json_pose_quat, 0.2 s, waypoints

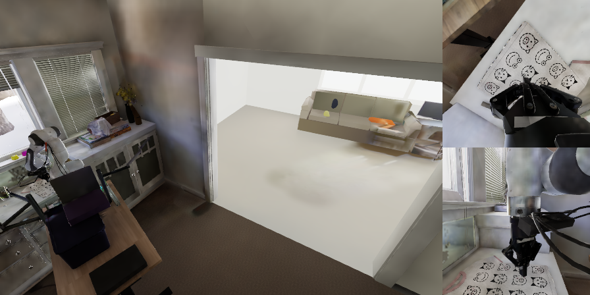R 377 187 82, -1 -2 -100, 52 86 -3, 2. Camera -2008 -5 1477, 63 -58 -52, -68 -73 0
{"arm": {"position": [0.377, 0.187, 0.082], "rotation": [0.002, -0.268, -0.963, 0.013], "gripper": 0.002}}

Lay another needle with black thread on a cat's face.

{"arm": {"position": [0.380, 0.207, 0.033], "rotation": [0.003, -0.271, -0.963, 0.002], "gripper": 0.000}}
